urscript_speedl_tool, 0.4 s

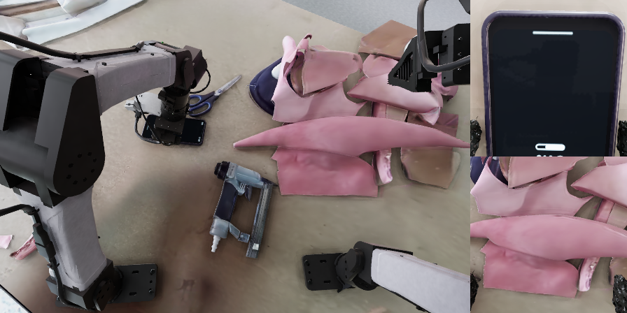R 291 257 242, -3 89 46, 100 0 8, 94. L -168 550 313, -31 95 2, 10 1 99, 94. Camera 566, 2 92 39, 100 -2 0

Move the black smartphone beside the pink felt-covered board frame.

speedl(in_tool([0.000, 0.000, 0.000, 0.00, 0.00, 0.00]), a=5) # right
rq_move(0) # right
speedl(in_tool([0.000, 0.003, 0.000, -0.01, 0.00, 0.00]), a=5) # left
rq_move(11) # left
